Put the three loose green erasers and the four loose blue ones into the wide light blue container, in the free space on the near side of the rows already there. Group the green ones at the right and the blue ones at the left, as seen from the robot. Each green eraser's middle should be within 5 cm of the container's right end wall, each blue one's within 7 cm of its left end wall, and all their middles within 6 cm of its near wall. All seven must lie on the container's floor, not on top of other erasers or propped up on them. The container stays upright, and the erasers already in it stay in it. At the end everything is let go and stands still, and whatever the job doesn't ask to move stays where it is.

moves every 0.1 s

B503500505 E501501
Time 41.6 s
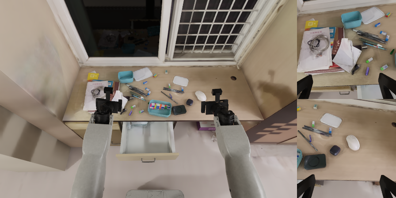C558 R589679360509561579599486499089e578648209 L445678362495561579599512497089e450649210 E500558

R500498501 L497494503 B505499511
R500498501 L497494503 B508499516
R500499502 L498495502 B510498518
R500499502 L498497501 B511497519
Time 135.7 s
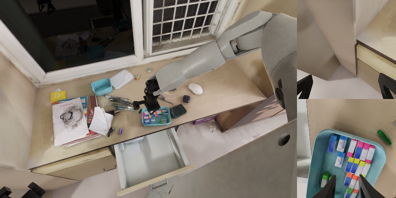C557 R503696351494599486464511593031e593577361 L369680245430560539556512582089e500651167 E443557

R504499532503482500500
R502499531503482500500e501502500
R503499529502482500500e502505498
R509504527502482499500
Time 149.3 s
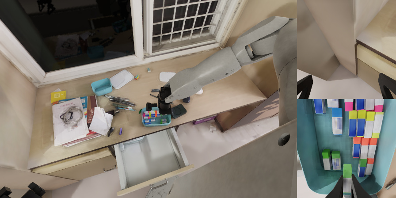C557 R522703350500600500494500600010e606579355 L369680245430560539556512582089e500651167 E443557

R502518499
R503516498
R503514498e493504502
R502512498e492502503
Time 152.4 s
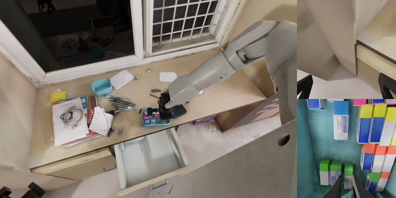C557 R524712348501600500494500600015e601582356 L369680245430560539556512582089e500651167 E443557

R499497500
R498494501
R498491500
R498488502
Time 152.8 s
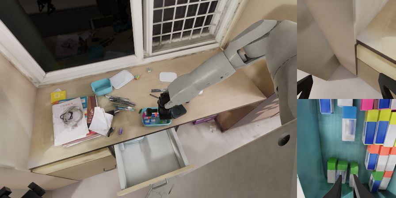C557 R523710346501600499493501600015e601582356 L369680245430560539556512582089e500651167 E443557

R498483505
R497479506501501500500
R501477511501505501520
R504477517501508502520
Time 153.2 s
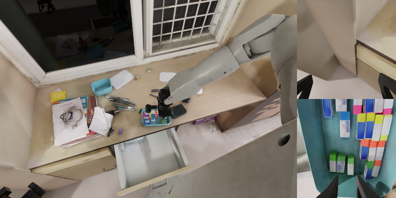C557 R522701347500600499497501600029e604577357 L369680245430560539556512582089e500651167 E443557

R510482527501512502511
R513488534501516503500
R514494539502518504500
R516498540502519503500
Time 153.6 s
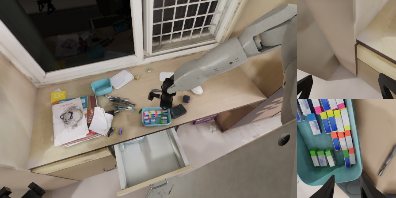C557 R525695360494600500520501598035e610570357 L369680245430560539556512582089e500651167 E443557

R518502537502519502500
R518503536502518503500
R516502536502518503500
R517501537502519502500
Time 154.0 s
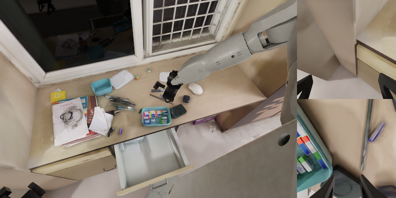C557 R530696371491600503543501590035e613567356 L369680245430560539556512582089e500651167 E443557

R516501538503519502500
R515501537503518503500
R516502537503518503500
R517502537503518502500
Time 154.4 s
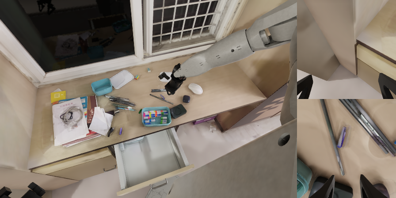C557 R535696387488599510568501574035e614565356 L369680245430560539556512582089e500651167 E443557

R517501537504518501500
R515501537504519502500
R515502536504519502500
R516503536504518501500
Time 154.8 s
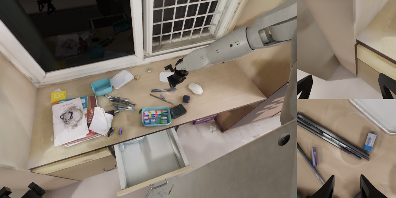C557 R541695402489598519585499552035e614565356 L369680245430560539556512582089e500651167 E443557

R510503522502510501500
R508507518502508501500
R506512516502510501500
R506514516502510500500
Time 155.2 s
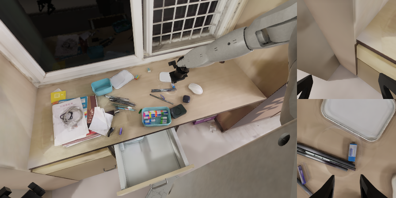C557 R544697410490597523591500541035e613566356 L369680245430560539556512582089e500651167 E443557

R506514511501506500500
R503514507500503500500
R503513505500502500500
R502511503500502500500
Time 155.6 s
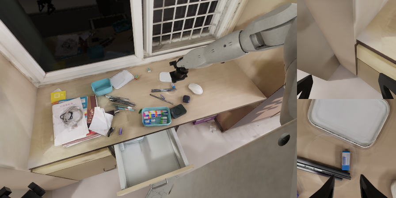C557 R546701414492597524594499535035e611570356 L369680245430560539556512582089e500651167 E443557

R502510502
R502508502501501499500
R502508501
R501509500
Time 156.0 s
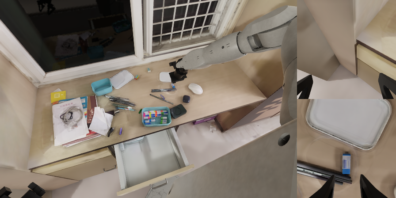C557 R546703415492596525594499533035e610572356 L369680245430560539556512582089e500651167 E443557

R502510500
R502507500
R501504499e502506497
R502503500e503505497
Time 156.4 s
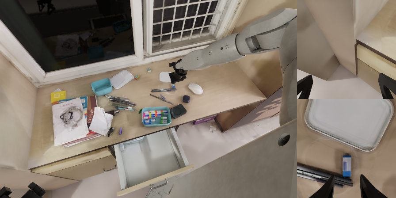C557 R545704415492596526594499533035e609573356 L369680245430560539556512582089e500651167 E443557

R506505498
R507507496
R504505497
hold
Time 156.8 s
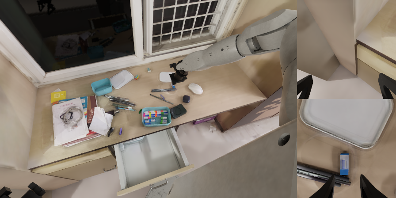C557 R547706414493597525594498533035e610574356 L369680245430560539556512582089e500651167 E443557

hold
hold
hold
R501502500
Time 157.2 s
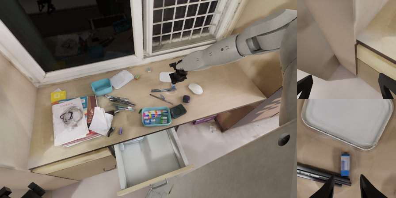C557 R546705414493596525594498533035e610574356 L369680245430560539556512582089e500651167 E443557

hold
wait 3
R500504500
R499506500
R498509500499501501500
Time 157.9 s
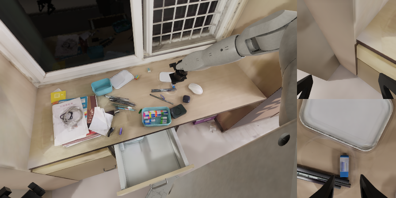C557 R546706415493596526594498533035e609574356 L369680245430560539556512582089e500651167 E443557

R496511500
R497513501
R497513500
R498510499
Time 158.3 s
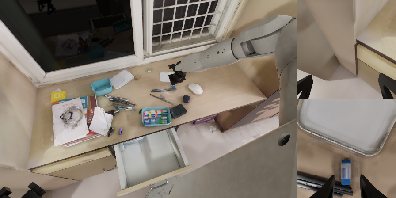C557 R545710416493596525595499532035e607578355 L369680245430560539556512582089e500651167 E443557

R499508499
R500508499
R500508499
R499509499e501511496
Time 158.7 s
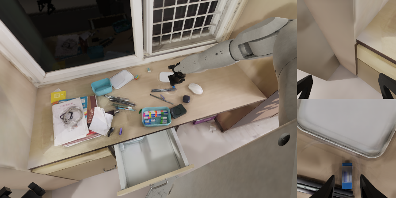C557 R545712416492596525595499532035e606580355 L369680245430560539556512582089e500651167 E443557

R499509499e501511496
R504510496
R507510495
R503505497
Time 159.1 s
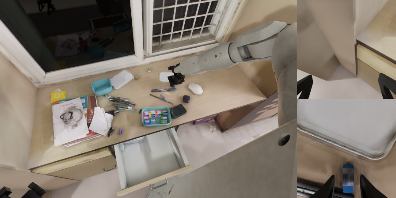C557 R545714416492596525595499532035e606582354 L369680245430560539556512582089e500651167 E443557

hold
hold
hold
R500501501500499500474
R500501501500498500474
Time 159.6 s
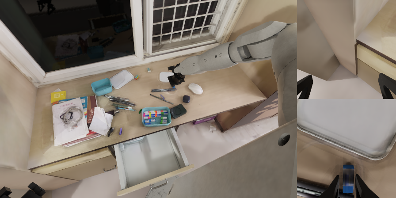C557 R544714416492596525594499533018e606582354 L369680245430560539556512582089e500651167 E443557

R500499500499499500488
R500496500
R499484498
R498473497500498500500
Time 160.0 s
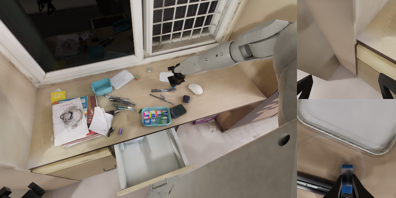C557 R544713414492597523594500534014e607581354 L369680245430560539556512582089e500651167 E443557

R495460493501494501505
R493454488501491501500
R489463480500488501500
R486474477500486501500
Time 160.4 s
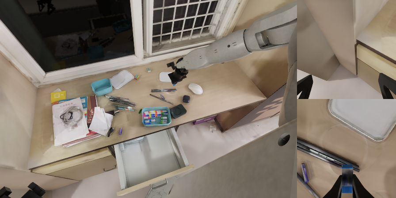C557 R542698408489597522590500544014e614568355 L369680245430560539556512582089e500651167 E443557

R488485479500488501500
R484492473500487501500
R484497470500485501500
R487499474499488501500
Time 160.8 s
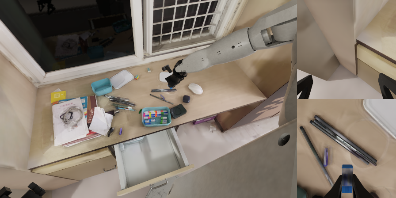C557 R534693396482597519578502563014e616565355 L369680245430560539556512582089e500651167 E443557

R489501474499488500500
R487500473500486500500
R490500477500489500500
R487501473499488501500
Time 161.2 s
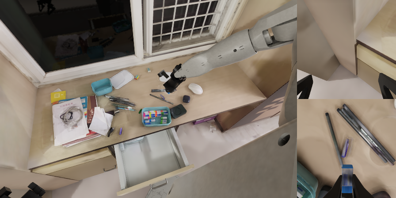C557 R530693387480597516568502574014e616565355 L369680245430560539556512582089e500651167 E443557

R485501470499485501500
R489501476499488500500
R488501473499488500500
R485501469500486500500
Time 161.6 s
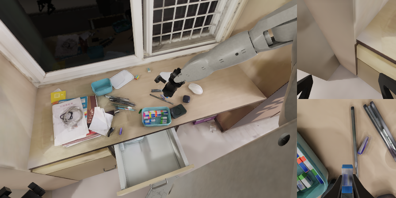C557 R526693377477597512551502586014e616565355 L369680245430560539556512582089e500651167 E443557

R487502473499488501500
R485502470498488501500
R485501471499486500500
R487500476500488500500
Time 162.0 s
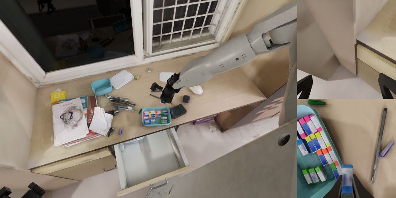C557 R521693365475597506535503594014e615567355 L369680245430560539556512582089e500651167 E443557

R484500472499487501500e499513498
R483500470499485501500e498515497
R488503469499486500500
R492508462497486499500
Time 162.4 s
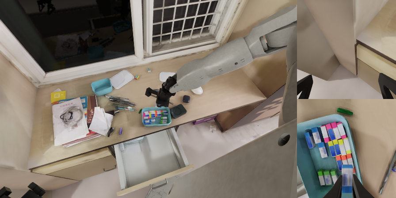C557 R514692356473596501518504598014e613571355 L369680245430560539556512582089e500651167 E443557

R491508462497486499500
R487503475499489500500
R487504479500491500500
R488505484500492501500
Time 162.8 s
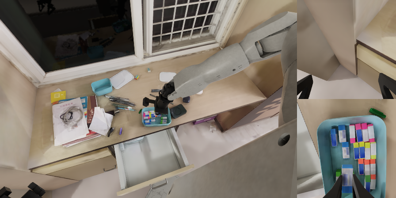C557 R511694345475597495502506600014e611575354 L369680245430560539556512582089e500651167 E443557

R490506485499493501500
R493505488499494500500
R495506494500496500500
R495507497
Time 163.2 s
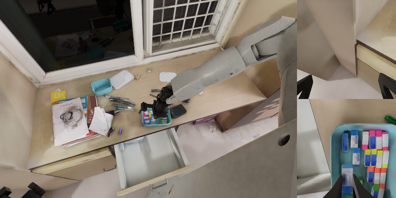C557 R509696341475597492495507600014e610579354 L369680245430560539556512582089e500651167 E443557

R496508498
R497508498501498500500
R498506498
R499507499
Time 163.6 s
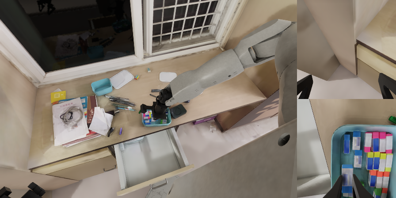C557 R509698340475597493494506600014e609581354 L369680245430560539556512582089e500651167 E443557

R499507500
R499506501
R499503500
R498501500
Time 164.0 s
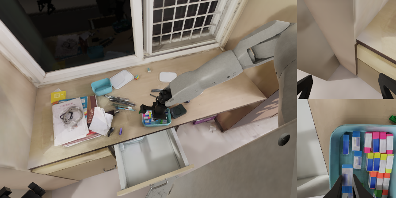C557 R508700340475597493494506600014e608582354 L369680245430560539556512582089e500651167 E443557

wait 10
R501505499
R500507499499500500500
R501511498498501500500
R502514498
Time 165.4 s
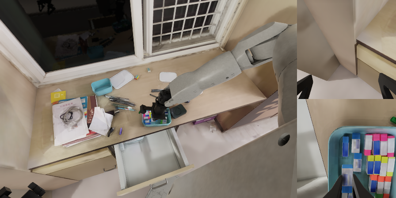C557 R508702340474596492494507600014e607583353 L369680245430560539556512582089e500651167 E443557

R503516498498500500500
R504517496497500499500
R503515497
R501512498499501499500
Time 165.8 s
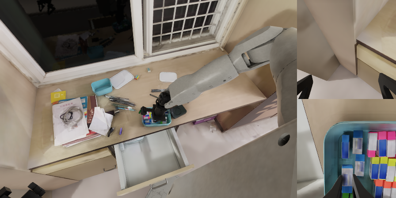C557 R509706340475596490495509599014e606585353 L369680245430560539556512582089e500651167 E443557

R501510498
R502510498
R502509498
R502508498
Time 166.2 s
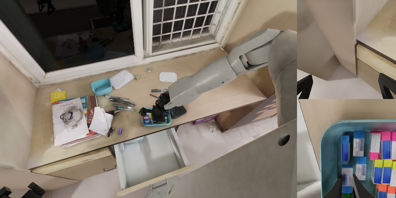C557 R508710340475596489495510599014e605588352 L369680245430560539556512582089e500651167 E443557

R502507499
R502506499
R500505499
R499504498
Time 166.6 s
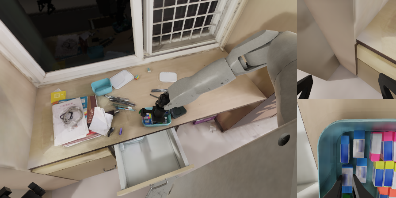C557 R508711340475596489495510599014e605589352 L369680245430560539556512582089e500651167 E443557

R496503498
R494502499
R495502500
R496501500
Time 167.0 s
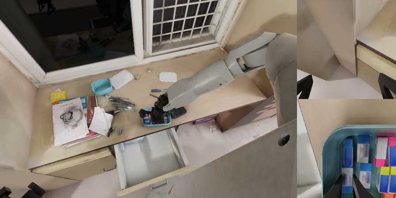C557 R507712338475596489495511599014e604590352 L369680245430560539556512582089e500651167 E443557

R497501501
R498501502
hold
hold
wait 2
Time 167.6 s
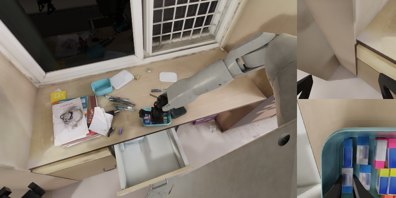C557 R507712338475596489495510599014e604590352 L369680245430560539556512582089e500651167 E443557

R500500501500500500514
R500501500500500500505
hold
hold
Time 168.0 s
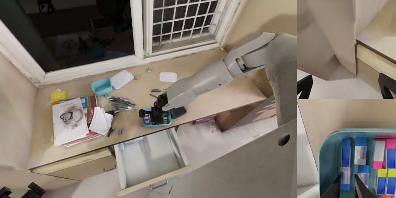C557 R506712339475596489495510599019e603590352 L369680245430560539556512582089e500651167 E443557

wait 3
R501500501
R500498502
R500496503
R499493504
R500489506
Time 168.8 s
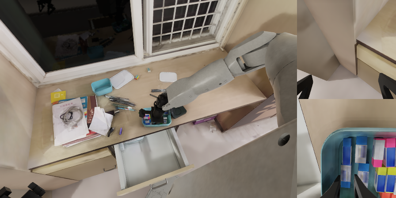C557 R507710339476596488495511599018e604589352 L369680245430560539556512582089e500651167 E443557

R499487507
R498482507
R499478506
R503473504502500499500
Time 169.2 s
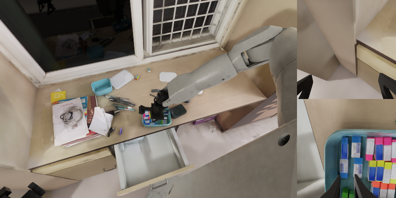C557 R507703340476596488495511599018e606584353 L369680245430560539556512582089e500651167 E443557

R507470503503499497500
R511469501505499495500
R514470501507500494500
R512475500506500494500
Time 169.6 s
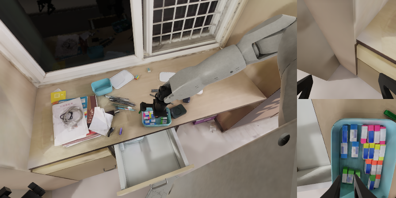C557 R511692341483598495495504600018e609577355 L369680245430560539556512582089e500651167 E443557

R510480499505500495500
R504489500503500498500
R500496500
hold
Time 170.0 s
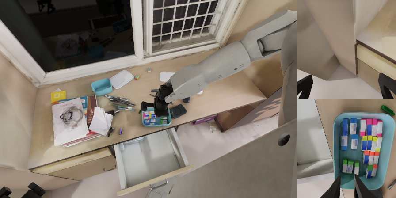C557 R513687340487599499494500600018e611574355 L369680245430560539556512582089e500651167 E443557

hold
hold
hold
hold
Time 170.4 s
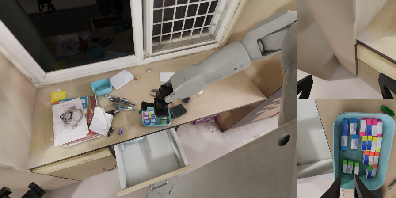C557 R513687340487599499494500600018e611574355 L369680245430560539556512582089e500651167 E443557

hold
hold
hold
hold
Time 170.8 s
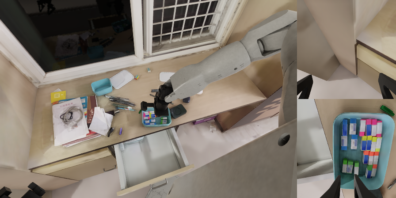C557 R513686340487599499494500600018e611574355 L369680245430560539556512582089e500651167 E443557

hold
hold
hold
hold
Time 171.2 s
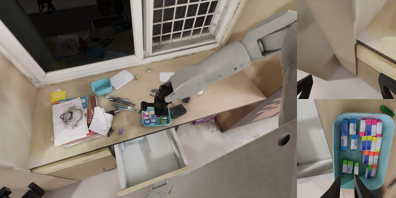C557 R513686340487599499494500600018e611574355 L369680245430560539556512582089e500651167 E443557

done
